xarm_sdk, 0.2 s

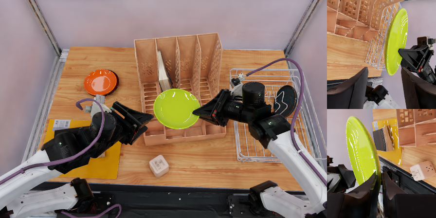R 241 -87 259, 51 75 -42, -8 -45 -89, 6. L 186 80 290, 76 -48 -44, 26 -40 88, 46. Camera -172 8 961, 52 2 -86, 2 -100 -1
right.set_servo_cartesian([241.2, -86.8, 259.1, -115.4, -9.5, -29.7])
right.set_gripper_position(58)
left.set_servo_cartesian([185.9, 80.1, 290.0, 116.5, -10.1, 52.6])
left.set_gripper_position(462)

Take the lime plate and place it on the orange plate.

right.set_gripper_position(0)
left.set_servo_cartesian([186.8, 78.6, 288.1, 117.1, -10.3, 52.5])
left.set_gripper_position(470)
